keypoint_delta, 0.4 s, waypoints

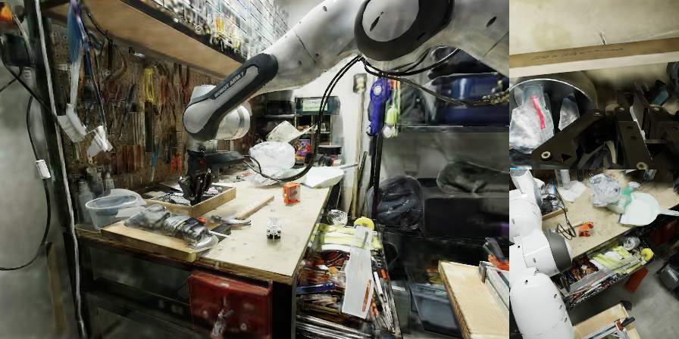R -186 229 734, -17 98 11, -53 1 -85, 13. Camera 252, 0 17 99, 100 1 0

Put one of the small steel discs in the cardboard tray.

R500498500508501511493501488
